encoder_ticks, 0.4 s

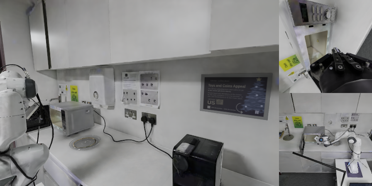R joints 74 9 1 -110 -57 134 10, 639 -278 193, 25 -68 -69, -10 69 -72, 0. Camera -760 80 555, 63 -77 -13, -78 -63 -1
2896,2148,2058,794,1400,3573,2161,0

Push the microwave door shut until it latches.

3041,2351,2058,993,1191,3598,2234,0
